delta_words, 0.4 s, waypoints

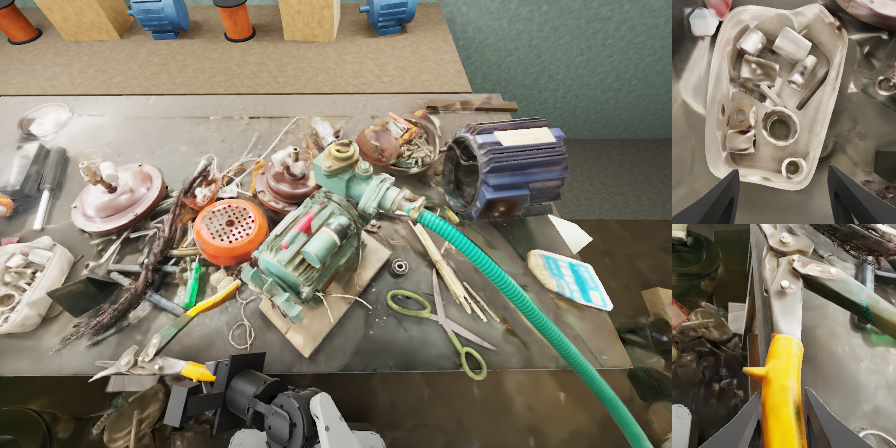R -220 528 12, -82 52 25, 13 -25 96, 26. L -609 448 91, -14 81 58, 97 0 24, 55. Camera 556, -1 87 50, 100 1 0

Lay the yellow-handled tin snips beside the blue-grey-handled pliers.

R left 3 down 6 away 10 tipaway 3 tipleft 2 open 18 L right 0 tipaway 0 close 1
